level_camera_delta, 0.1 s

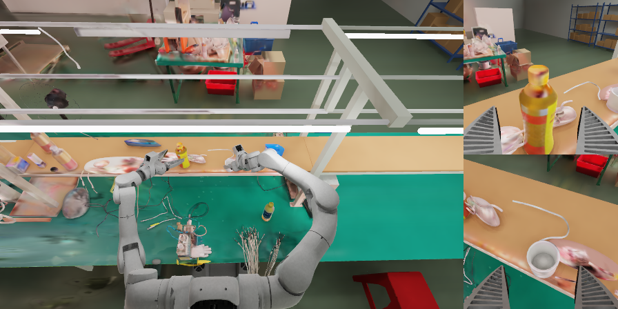R 26 1018 728, -27 81 53, 89 1 45, 100. L -313 967 745, 47 38 80, 86 0 -51, 113. Camera 1576, 1 79 62, 100 -2 0

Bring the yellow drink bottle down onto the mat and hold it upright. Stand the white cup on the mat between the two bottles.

R499515508500500499500 L502504511497501502500
